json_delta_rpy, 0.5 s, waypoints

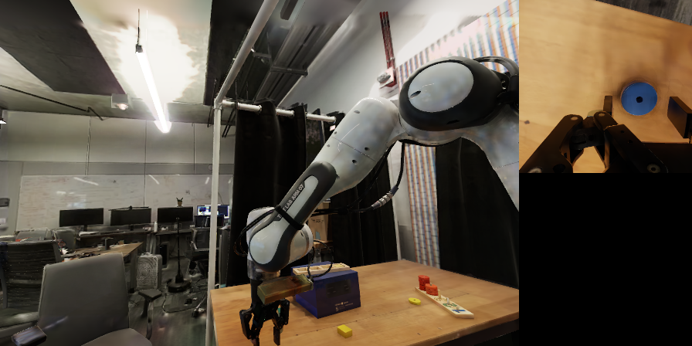R 481 262 33, -1 0 -100, -10 100 0, 52. Camera -63 498 392, 91 -40 14, -39 -92 -4

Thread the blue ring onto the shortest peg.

{"arm": {"position": {"x": 1.2, "y": 1.3, "z": -20.0}, "rotation": {"roll": 0.0, "pitch": 0.1, "yaw": -0.1}, "grip": 0.62}}
